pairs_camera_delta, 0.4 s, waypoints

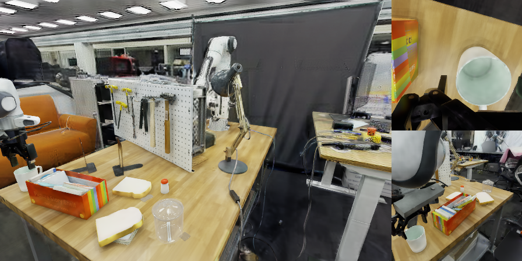R -697 148 780, 0 96 29, -97 -7 23, 85. Camera 486, 1 -95 -30

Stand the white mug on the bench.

position x=-4 y=+26 z=+16 rotation rx=+0.7 ry=-0.1 rz=+0.7 grip=+1
